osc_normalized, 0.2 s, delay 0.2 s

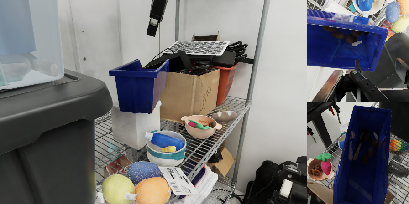R 708 -27 377, 19 22 -96, -67 74 4, 60. Camera 350 344 380, 65 -67 -36, -73 -69 -1

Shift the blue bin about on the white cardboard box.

[-0.001, 0.001, 0.002, 0.000, 0.000, 0.000, -0.36]
